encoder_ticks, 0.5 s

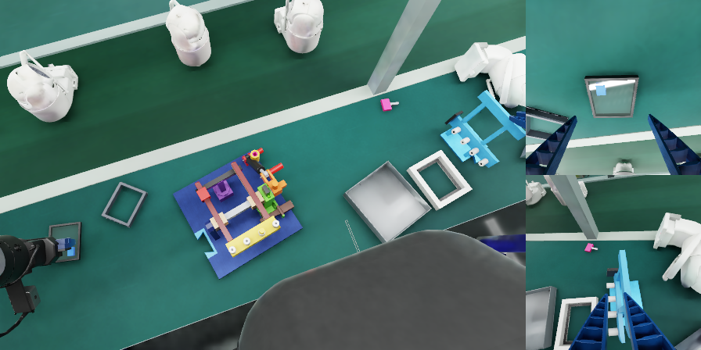R joints 7 -69 -27 -48 65 -70 20, 318 -627 188, 69 24 -68, 19 -97 -14, 19. L joints -18 48 0 -78 52 75 -75, 414 437 61, 26 -6 -96, 20 98 -1, 91. Camera 144 23 878, 31 -11 -94, -33 -95 0
2131,1265,1744,1500,2786,1257,2271,19,1838,2593,2044,1157,2641,2900,1200,91

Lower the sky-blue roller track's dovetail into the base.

2118,1285,1724,1518,2820,1275,2396,19,1838,2593,2044,1157,2641,2900,1200,92
